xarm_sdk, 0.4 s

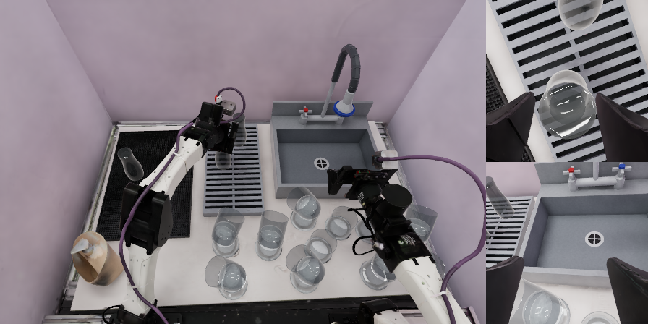R 345 -246 273, 98 13 -13, 11 -98 -15, 85. L 540 107 149, 67 -24 -70, -33 -94 0, 60. Camera -85 46 934, 57 -1 -82, 0 -100 1
right.set_servo_cartesian([345.2, -245.6, 273.1, -131.7, -78.4, -41.1])
right.set_gripper_position(850)
left.set_servo_cartesian([539.7, 107.2, 149.0, -179.8, -45.5, -19.5])
left.set_gripper_position(602)

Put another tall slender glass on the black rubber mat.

right.set_servo_cartesian([345.2, -245.6, 273.2, -131.5, -78.4, -41.3])
left.set_servo_cartesian([541.8, 106.5, 150.5, -179.8, -45.8, -19.4])
left.set_gripper_position(35)
